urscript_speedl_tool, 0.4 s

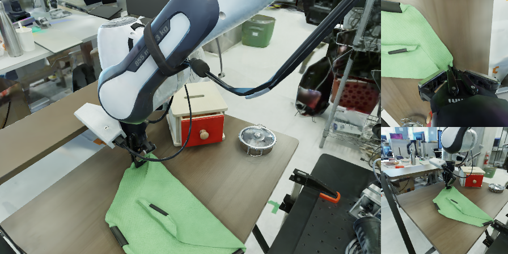R -133 506 539, -1 100 0, -71 -1 71, 9. Camera 528, 0 60 80, 100 0 0

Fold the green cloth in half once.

speedl(in_tool([0.000, -0.001, -0.159, 0.00, -0.01, 0.07]), a=5)
rq_move(255)
